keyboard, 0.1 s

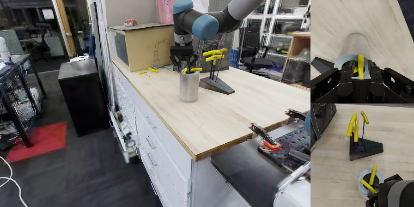R 127 259 817, 9 94 33, -96 0 26, 30. Camera 440, -3 48 88, 100 7 0

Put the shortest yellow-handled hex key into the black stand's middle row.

-
